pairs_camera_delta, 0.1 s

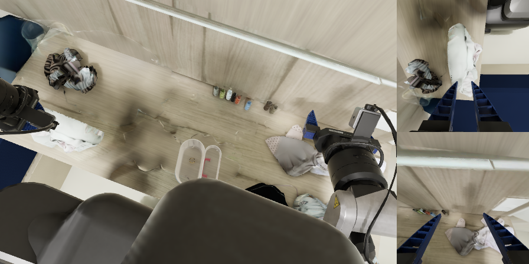R 339 -29 681, 18 -61 77, 97 23 -5, 102. L -449 -33 762, 0 25 97, -34 91 -24, 32. Camera 906, 0 -26 -97

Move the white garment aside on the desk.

L: position x=-2 y=+2 z=+8 rotation rx=-0.4 ry=-0.1 rz=+0.0 grip=+29
